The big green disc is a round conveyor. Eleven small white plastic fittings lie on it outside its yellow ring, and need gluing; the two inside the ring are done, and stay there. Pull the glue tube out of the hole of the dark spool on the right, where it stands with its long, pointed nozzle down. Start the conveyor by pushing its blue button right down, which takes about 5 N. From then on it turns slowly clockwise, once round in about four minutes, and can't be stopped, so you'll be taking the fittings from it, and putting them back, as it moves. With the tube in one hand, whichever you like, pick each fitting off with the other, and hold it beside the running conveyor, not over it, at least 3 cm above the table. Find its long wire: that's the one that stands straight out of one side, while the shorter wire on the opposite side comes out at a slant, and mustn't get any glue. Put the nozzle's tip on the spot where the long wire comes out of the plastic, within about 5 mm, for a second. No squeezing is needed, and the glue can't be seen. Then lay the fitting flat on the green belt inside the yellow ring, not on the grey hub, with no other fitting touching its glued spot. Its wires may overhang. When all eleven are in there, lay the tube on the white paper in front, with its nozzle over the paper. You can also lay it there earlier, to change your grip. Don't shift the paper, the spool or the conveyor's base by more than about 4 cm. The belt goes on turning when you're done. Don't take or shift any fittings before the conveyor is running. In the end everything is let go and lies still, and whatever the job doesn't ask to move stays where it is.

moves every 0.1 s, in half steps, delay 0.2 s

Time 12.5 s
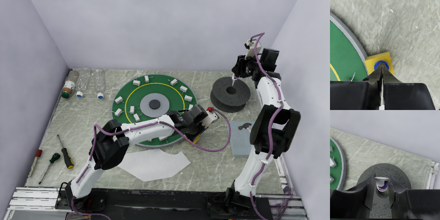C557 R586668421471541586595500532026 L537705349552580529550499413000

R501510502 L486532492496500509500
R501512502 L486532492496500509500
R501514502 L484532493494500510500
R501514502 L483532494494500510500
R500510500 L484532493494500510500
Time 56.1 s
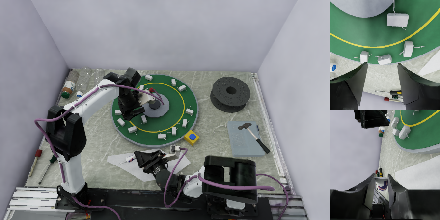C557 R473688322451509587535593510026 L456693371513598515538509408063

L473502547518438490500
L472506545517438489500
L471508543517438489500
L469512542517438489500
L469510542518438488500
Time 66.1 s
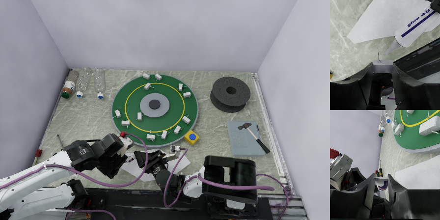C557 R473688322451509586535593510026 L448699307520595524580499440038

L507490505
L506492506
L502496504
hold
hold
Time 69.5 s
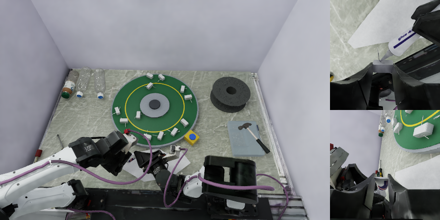C557 R473688322451509586535593510026 L452697309521594526580499440038

L412518469492500507490
L429524496490498510490
L451526518488498511490
L476526543487498509490
L494522560489498506490
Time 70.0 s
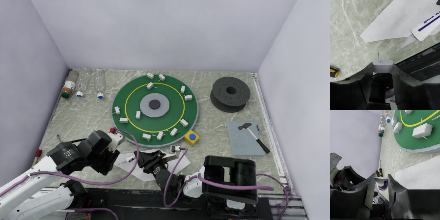C557 R473688322451509587535593510026 L442694311522591534584500445038

L514510575496498500490
L524498585503498494490
L530492588507498492490
L529496587505494493490
L534500582503494494490
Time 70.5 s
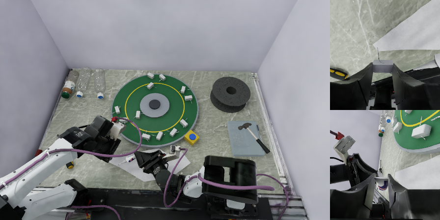C557 R473688322451509587535593510026 L440697323515594530587502451038

L535502579502492495490
L537500575503490494490
L537500575503488494490
L541500574502486495490
L544500572502484495490
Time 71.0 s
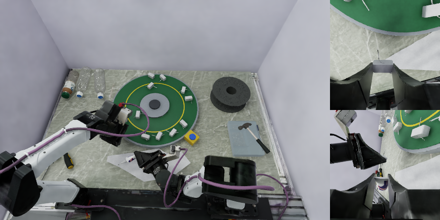C557 R473688322451509587535593510026 L447697339515593533589502454038

L548500570503484496490
L549502564503482496490
L553502560502482499490
L559504557502484499490
L563504552502484499490
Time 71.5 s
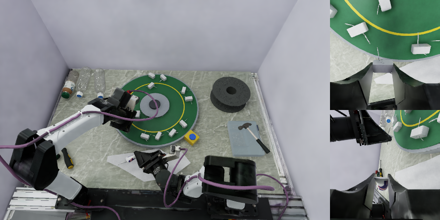C557 R473688322451509587535593510026 L456696354514592536593500462038

L564506549502484499490
L556514540500484500490
L550522532498484501490
L526540513496486502490
L509550504496488502490
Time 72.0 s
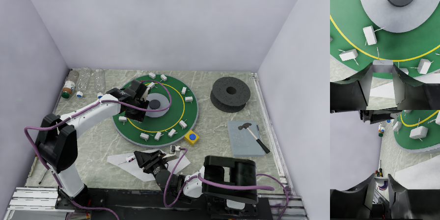C557 R473688322451509587535593510026 L470696366514590541595500469038

L498552496496492502490
L494556494496494502490
L492556490495496503490
L491552489496498505490
L491542489
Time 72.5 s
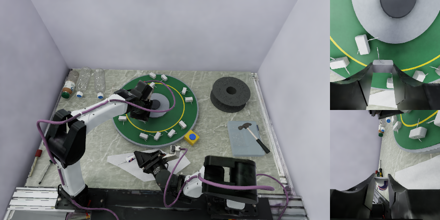C557 R473688322451509587535593510026 L473701369512590542596499473038

L490534490
L490530490
L489530488495500503490
L488530486493500504490
L487530484493500504490
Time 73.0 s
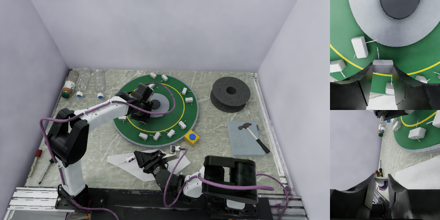C557 R473688322451509587535593510026 L474704370513590542597499474038

L485528485493498504516
L485528485493498504516
L484526484491500505516
L487524484494500506500
L492508490495500503500
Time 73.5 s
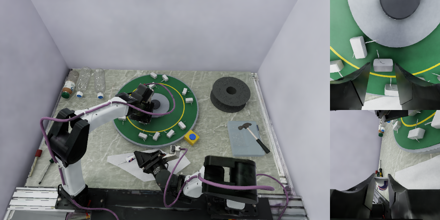C557 R473688322451509587535593510026 L473706369513590542597499474052

L493496492
L493462495
L494430494
L496404493498502501500
L496390493
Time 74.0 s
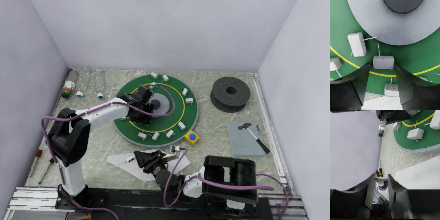C557 R473688322451509587535593510026 L472706368511591540597500474053

L488406466500514500500
L483422443502522499500
L479450425502530499510
L479476420501530497510
L488496424499530498507
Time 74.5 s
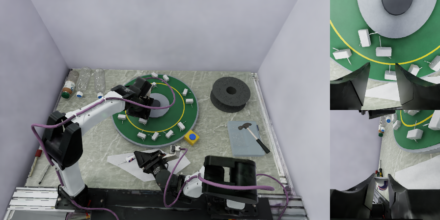C557 R473688322451509587535593510026 L472693367512590541596500471054

L498496451500524496500
L505496468503522494500
L508494477507520492500
L505498477507520492500
L508494477507518492500
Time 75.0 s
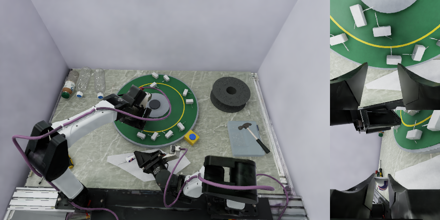C557 R473688322451509587535593510026 L468695356516591538591501460063

L511490483507518492500
L511492487507514492500
L510496490505512493500
L510496492505510493500
L511494494505508493500
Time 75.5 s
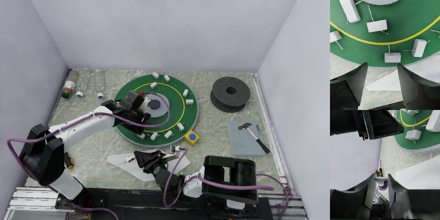C557 R473688322451509587535593510026 L467698353519591538589501454063

L509490495505508493500
L509486495503508494500
L508484493503508494500
L508482493503506494500
L508482493503506494500
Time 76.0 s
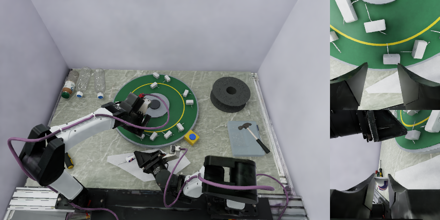C557 R473688322451509586535593510026 L467699353520590538588501453063

L508484493503506494500
L506484494503506496500
L506490494
L503498496
hold
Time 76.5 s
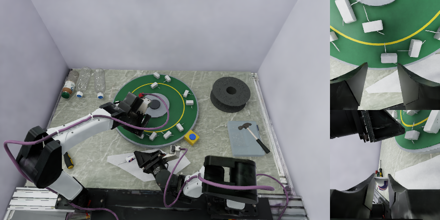C557 R473688322451509586535593510026 L468697353523589540587499451063

hold
L500504500
L500508500
L501522497
L503538496500502500500
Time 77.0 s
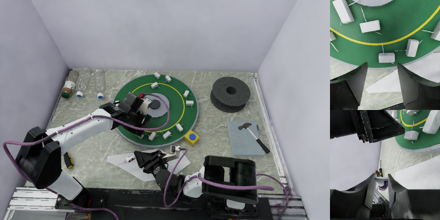C557 R473688322451509586535593510026 L469697352524589539586499450063

L503550496
L504552500
L508542507
L509536509
L507534508
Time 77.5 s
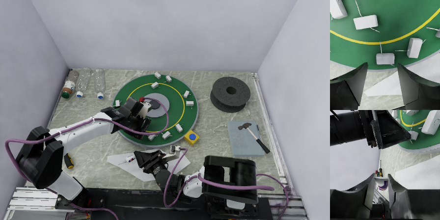C557 R473688322451509586535593510026 L468702351524589539586499449063

L503532505
L500532504496500502494
L499532503496500502494
L497530504496500502489
L495526503497500504493
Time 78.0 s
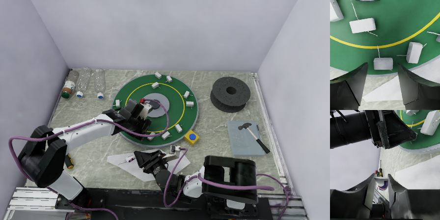C557 R473688322451509586535593510026 L469705352525588540586499449060

L495522503497498504488
L493522504497498504492
L493522504495498503460
L490522503495498503460
L492512502495498503462
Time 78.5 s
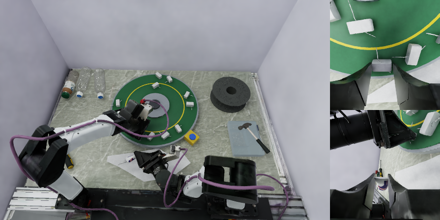C557 R473688322451509586535593510026 L469706352526588540586499448041

L494504501495498503462
L494472501495498503462
L494440501495498503490
L486420499
L477408496
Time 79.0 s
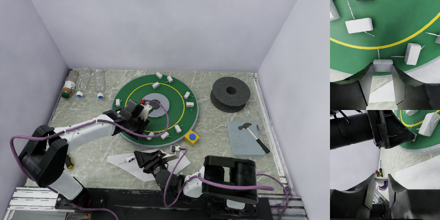C557 R473688322451509586535593510026 L469705351525589539585499447038

L448438481495500503490
L426468470492500507490
L412496460489502509490
L409514447487502509490
L416520439487504509490
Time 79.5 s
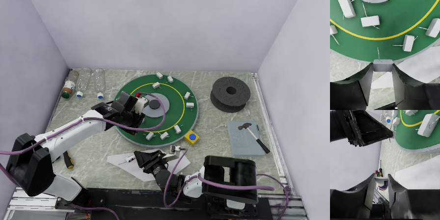C557 R473688322451509586535593510026 L464692350526588540585499447038

L424514437489506509490
L433510436489506506490
L438510434489506506490
L444512428489504506490
L449514423488504507490
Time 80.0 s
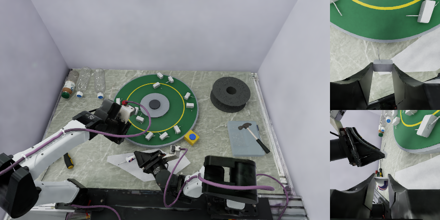C557 R473688322451509586535593510026 L451694341524590536584500445038

L455512418488504507490
L460512415486504508490
L465514407486504508490
L471516402484504509490
L481518399484502509490
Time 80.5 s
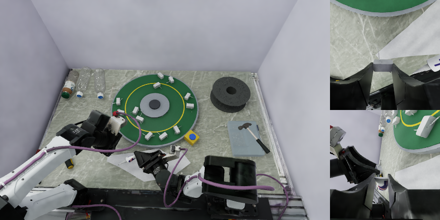C557 R473688322451509586535593510026 L442694327524591535582500442038

L485516406484498509490
L485516428485494510490
L495518450485490510490
L504520466486488512490
L511520474488488511490
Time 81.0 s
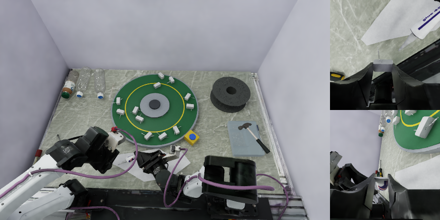C557 R473688322451509586535593510026 L442694311527592529577498436038

L510518485492488511490
L509514495494486510490
L508512502496486509490
L510510506499488507490
L515506510500490504490
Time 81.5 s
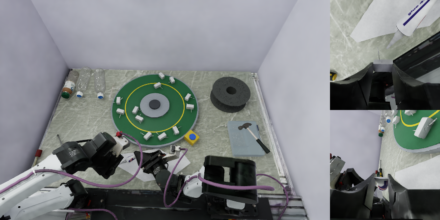C557 R473688322451509586535593510026 L446696306525594525577497436038

L513504511502490504490
L511504512502490504490
L511502512502492504490
L509500513502492504490
L505500513502492504490
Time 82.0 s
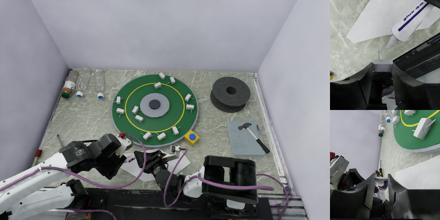C557 R473688322451509586535593510026 L448697306523594524578497437038

L502498512502492504490
L502496512504492503490
L501496511502492504490
L501496511502492504490
L503496510502494504490
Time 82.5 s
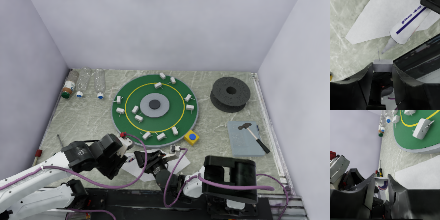C557 R473688322451509586535593510026 L448698306523594524578497438038

L502496508
L503496505
hold
hold
hold
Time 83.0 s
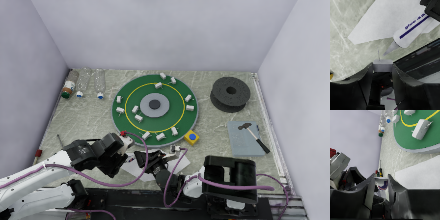C557 R473688322451509586535593510026 L449698307520595525580499440038

hold
hold
L503498501
L506498503
L510496506
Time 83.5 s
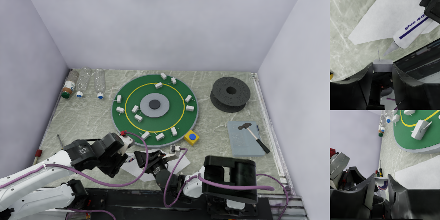C557 R473688322451509586535593510026 L449697307520595526580499440038

L514494508
L515494510
L515494510
L511496508
L510496506
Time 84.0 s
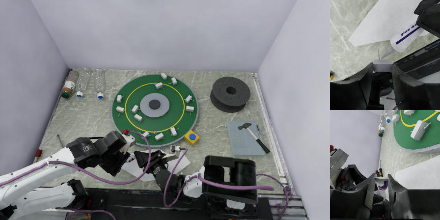C557 R473688322451509586535593510026 L451697309520595525580499440038

L506498503
L504498503
hold
hold
hold
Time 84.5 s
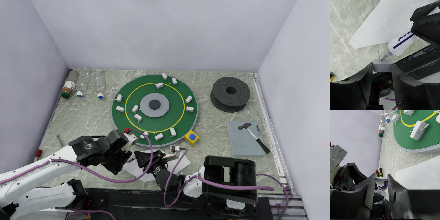C557 R473688322451509586535593510026 L452696310520595525580499440038

hold
hold
hold
hold
hold
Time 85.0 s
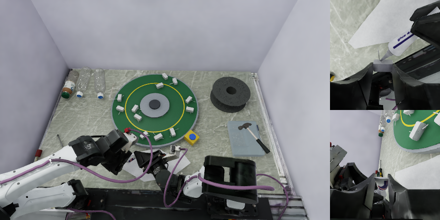C557 R473688322451509586535593510026 L452696310520595525580499440038

hold
hold
hold
hold
hold
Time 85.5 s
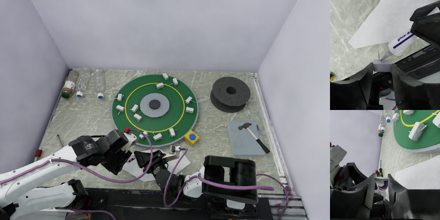C557 R473688322451509586535593510026 L452696310520595525580499440038

hold
hold
hold
hold
L494500497
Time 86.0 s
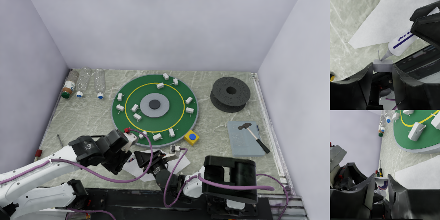C557 R473688322451509586535593510026 L452696310520595525580499440038

L490500494
L465502487
L444504476
L425508473499506503490
L414518468493514508490
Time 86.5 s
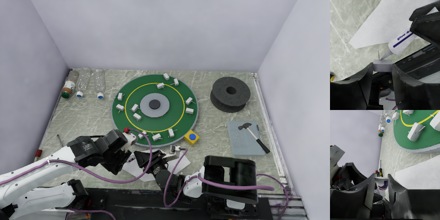C557 R473688322451509586535593510026 L452695310522594527580498440038

L434524493487530514490
L455526518484544516490
L482526542483554514490
L502518558484562509490
L522504573492566498490
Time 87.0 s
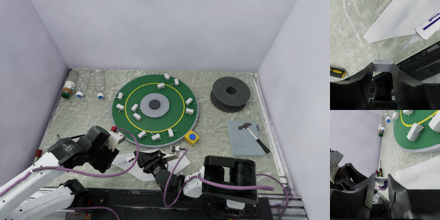C557 R473688322451509586535593510026 L440695313521594527577501437038

L531496581498566492490
L535496579500566491490
L537500575498564492490
L539502570495562491490
L541502566494560489490
